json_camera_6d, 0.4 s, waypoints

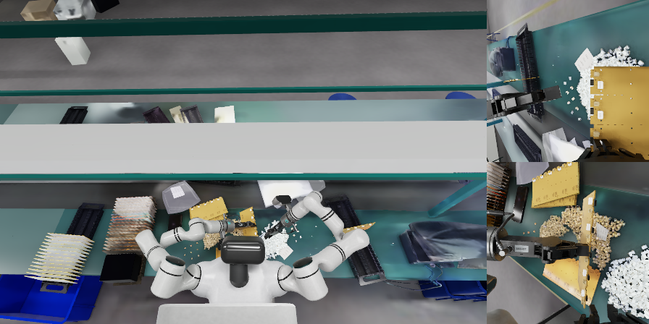R 121 359 1158, -51 64 57, 76 3 65, 20. L 48 323 1216, 77 14 62, -61 41 67, 6. Camera 1346, -3 -55 -83
{"right": {"position": [0.121, 0.359, 1.158], "rotation": [-0.399, -0.765, 0.505, 0.760, 0.032, 0.649], "gripper": 0.020}, "left": {"position": [0.048, 0.323, 1.216], "rotation": [0.165, 0.900, -0.403, -0.613, 0.414, 0.673], "gripper": 0.006}}

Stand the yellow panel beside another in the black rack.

{"right": {"position": [0.091, 0.364, 1.170], "rotation": [-0.334, -0.783, 0.525, 0.760, 0.106, 0.641], "gripper": 0.022}, "left": {"position": [0.048, 0.323, 1.216], "rotation": [0.164, 0.900, -0.403, -0.612, 0.413, 0.674], "gripper": 0.000}}
